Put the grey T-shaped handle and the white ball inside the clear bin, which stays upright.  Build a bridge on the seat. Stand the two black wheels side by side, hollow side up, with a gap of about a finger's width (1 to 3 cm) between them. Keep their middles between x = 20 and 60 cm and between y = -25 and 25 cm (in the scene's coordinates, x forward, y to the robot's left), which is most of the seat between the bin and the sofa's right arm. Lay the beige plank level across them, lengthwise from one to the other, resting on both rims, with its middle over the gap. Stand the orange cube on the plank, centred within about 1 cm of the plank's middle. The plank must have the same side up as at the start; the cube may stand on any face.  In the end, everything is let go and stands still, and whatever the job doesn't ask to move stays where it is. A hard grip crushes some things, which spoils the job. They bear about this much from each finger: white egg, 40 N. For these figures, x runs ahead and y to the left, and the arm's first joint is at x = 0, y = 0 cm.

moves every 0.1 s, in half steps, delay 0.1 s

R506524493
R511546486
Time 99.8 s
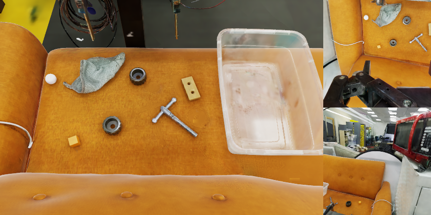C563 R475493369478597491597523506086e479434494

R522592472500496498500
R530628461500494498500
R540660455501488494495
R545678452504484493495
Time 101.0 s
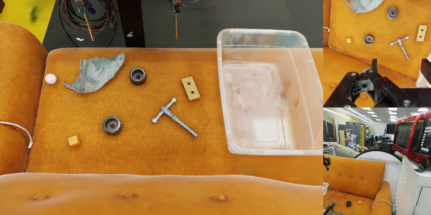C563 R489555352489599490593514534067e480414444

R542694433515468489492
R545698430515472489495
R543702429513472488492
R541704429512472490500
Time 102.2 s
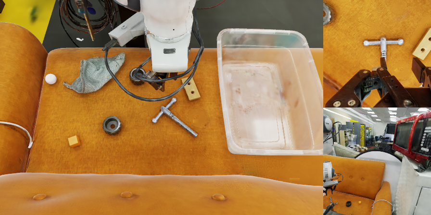C563 R506638331502600506570495571044e482470363

R523636460498490500500
R515604466498494502500
R510562473
R505530476
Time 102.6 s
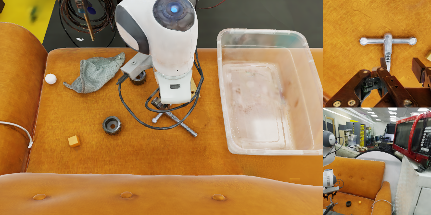C563 R508655328503600506569494573044e483487359

R500508482
R497498485
R496496491
R495496495
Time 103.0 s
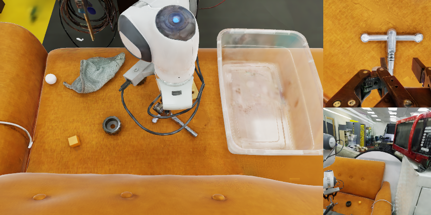C563 R509658326503600505568494573044e484492359

R495496497
R494496499
R496496499
R496496501
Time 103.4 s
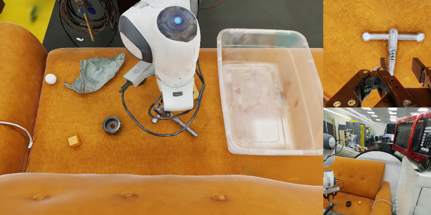C563 R509658326502600505567495574044e484492359

R496496501
R496496501
R498496500
R500496500
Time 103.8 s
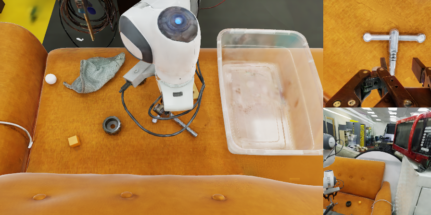C563 R509658326501600505567495574044e484492359

R500496500
R500496502
R499498504
R501498504
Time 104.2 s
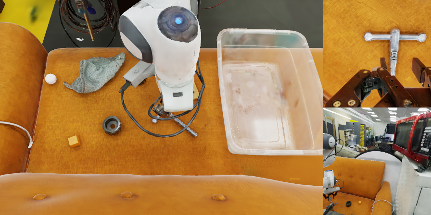C563 R509658325501600505567496574044e484491359

R501498504
R501498504
R499498504
hold
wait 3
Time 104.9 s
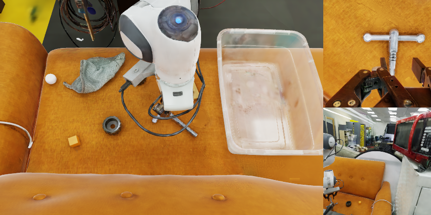C563 R509657326501600505567495574044e484491359

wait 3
R503520496
R506540493
R506560493
R508580491
R510580492
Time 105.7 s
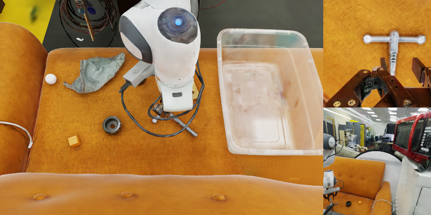C563 R508659326501600506567495574044e485493359

R510576492
R512562492
R510550492
R510538492
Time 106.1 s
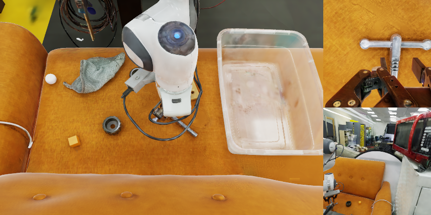C563 R509666327501600506568495574044e485499359

R508530489
R508524489
R506522489
R506522491
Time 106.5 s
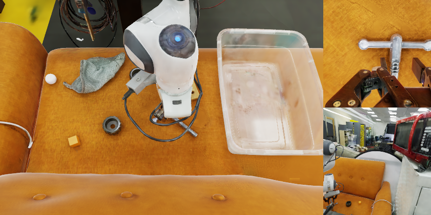C563 R509668327501600506567495574044e485502359

R506522491
R506520493
R505516495
R503510496498500498460
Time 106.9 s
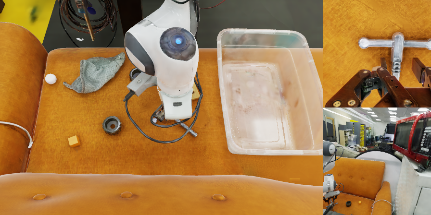C563 R509670326501600506567495574044e485503360

R501502496500500498460
R500498498500500498460
R498496498500500498469
R499498504500500498479
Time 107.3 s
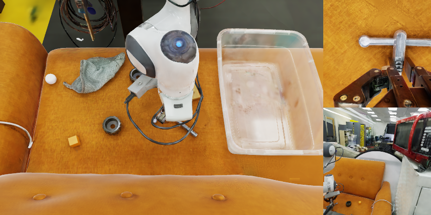C563 R510671326501600505567495574019e485505360

R499498504500500498483
R499498504500500498483
R499498504500500498483
R499498504
R501498504
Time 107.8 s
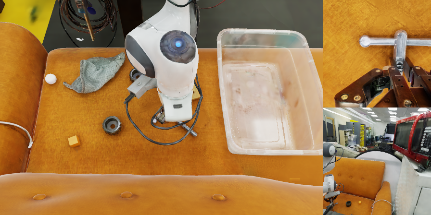C563 R509671325501600505567495574017e485505360

R503498505
R503498505
R504472509
R505448513
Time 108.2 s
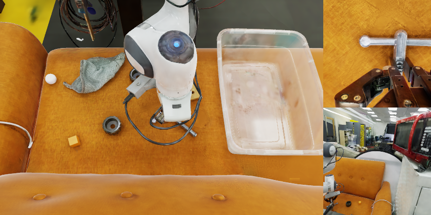C563 R509671325502600505567495574017e485504360

R508398512502502500490
R509354508502506502490
R516314499501516504490
R525288499501524506490
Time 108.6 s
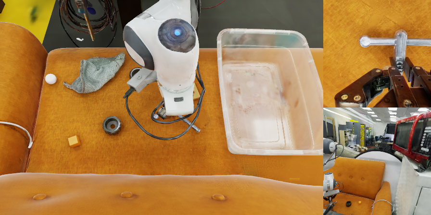C563 R512662326504600505567494574017e485496360

R541282508502534509490
R553286521504540509490
R577304532506544511490
R597322536505546513490
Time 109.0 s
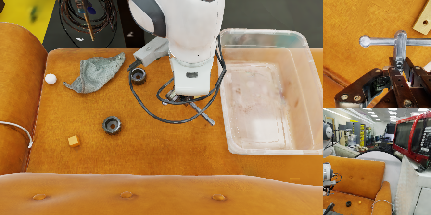C563 R520635323506600503577494563017e487473363

R625360538505548513490
R644392534505548513490
R657446530504548511490
R665490524504550511490
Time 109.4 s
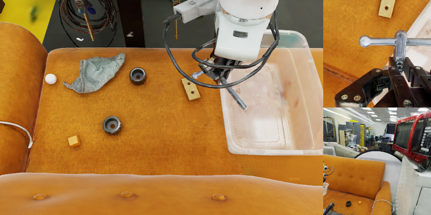C563 R543615328504600504590494542017e499458372

R657544512502550511490
R649586502502550511490
R628630492502550511490
R611660486502548511490
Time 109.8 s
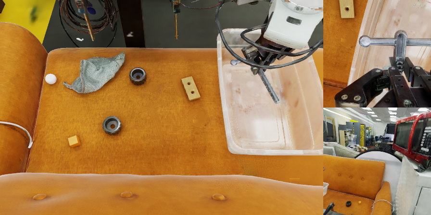C563 R563619333503600505597496524017e512462375

R588684481500544510490
R574694478498540510490
R556688477498530508490
R544674476498522508490
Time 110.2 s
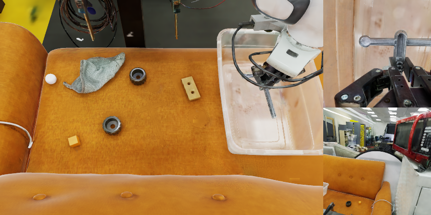C563 R575643334502600506600498504017e523484375

R532638474497514505490
R524606472497508505490
R519568475497506505490
R519542479497504505490
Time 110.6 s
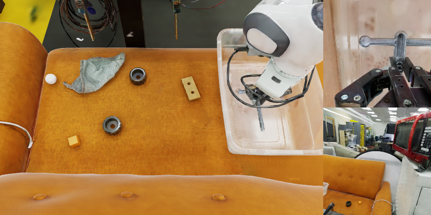C563 R578665333502600506600498498017e525507376

R518520483497504505490
R517508487499504506490
R514500493499502506490
R509498494499502506490
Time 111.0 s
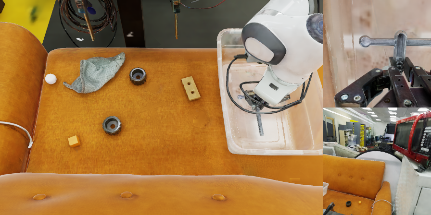C563 R579667332503600505600497498017e525512377

R509498498501502506490
R506500499500502508490
R507500497499502506490
R505500497
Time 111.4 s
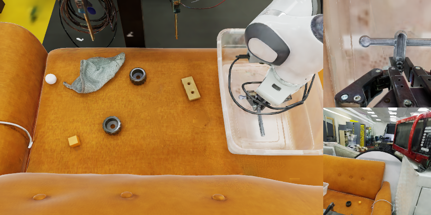C563 R579667331501600506600499498017e525513378

hold
R496502499
R494502499
R494500499
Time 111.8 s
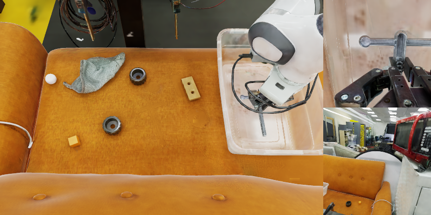C563 R580667331500600505600501497017e527513379

hold
hold
hold
hold
R502498502502502500533
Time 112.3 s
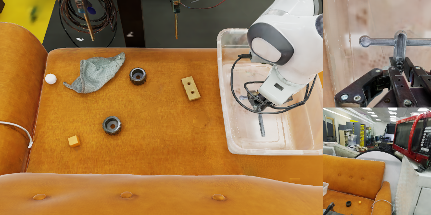C563 R580667331499600505600501497017e527513379

R502498502502502500533
R502498502500500500533
R502498500500500500523
R502498500500500500514
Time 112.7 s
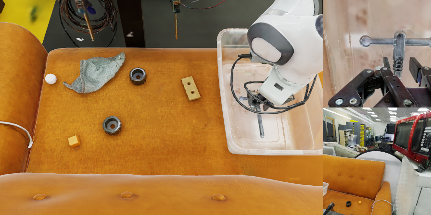C563 R580667331499600505600501496041e527513379

hold
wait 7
R499474504
R498450508
R492404511
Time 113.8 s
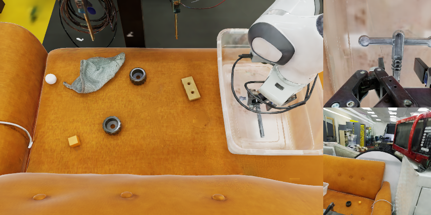C563 R580666331500600504600500496050e527510379

R483364513
R458332514500508500500
R432312515500514500500
R393314523498524502500
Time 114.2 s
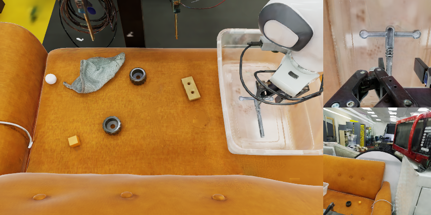C563 R581651330500600504600500495050e527497378

R365324531496530501500
R340344543493540503500
R326362550493546505500
R318382552491552504500
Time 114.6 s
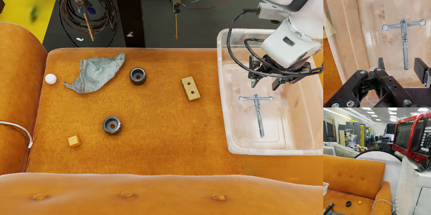C563 R566629330499600503598502479050e522471378

R316394552491554504500
R314410550489556504500
R313422545489556504500
R313438543489556504505
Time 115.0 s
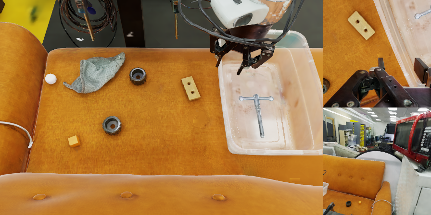C563 R539616335495600501588505453050e515454382

R316448540489556504505
R317462536489556504505
R319470534489556504500
R320480530489556504500
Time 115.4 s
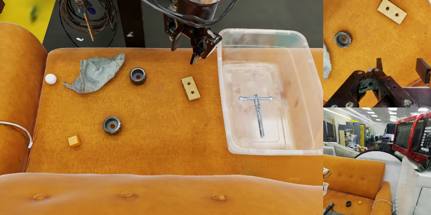C563 R511611341491600500571506430055e508446384

R321488528489556506500
R323498525491554506500
R324506523490554508500
R326518521490554508500
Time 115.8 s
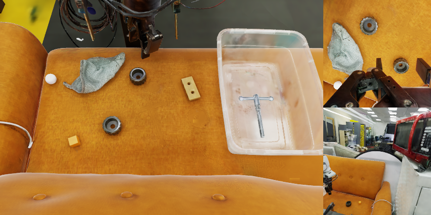C563 R484611346487599501547507412055e498444380

R325530519492554509500
R325546519494554511500
R323556519494554511500
R326570513494554511505
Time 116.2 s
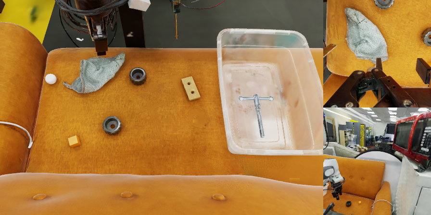C563 R458614352483598505520508402055e486448375

R329582510493552513505
R333596508496548511500
R335608507496542511500
R345626507496534509500
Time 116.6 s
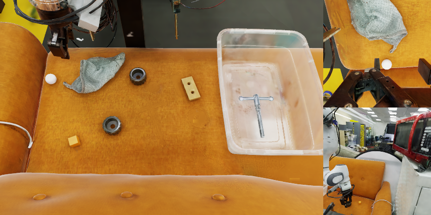C563 R434623357481598510492509401061e472458368

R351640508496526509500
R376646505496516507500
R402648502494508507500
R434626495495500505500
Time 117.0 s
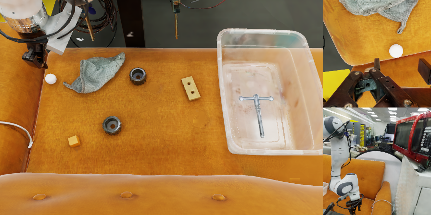C563 R414639361480597515476510403061e458474364

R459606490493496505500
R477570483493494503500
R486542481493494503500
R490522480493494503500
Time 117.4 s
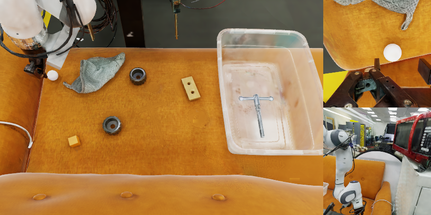C563 R408653363479597515474510404061e453488362

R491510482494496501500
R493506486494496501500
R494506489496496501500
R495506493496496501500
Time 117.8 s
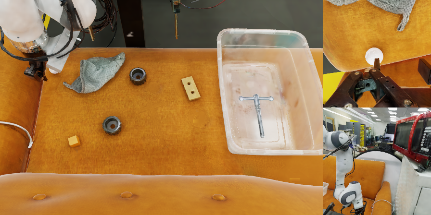C563 R407654361479597514475508404061e452490362

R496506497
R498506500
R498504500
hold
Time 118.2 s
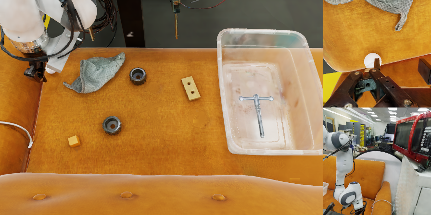C563 R407655361478597512476507403061e452491362

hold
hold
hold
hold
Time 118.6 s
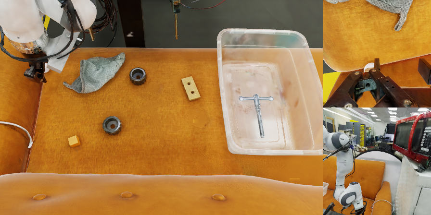C563 R407655360478597512476506403061e451491362

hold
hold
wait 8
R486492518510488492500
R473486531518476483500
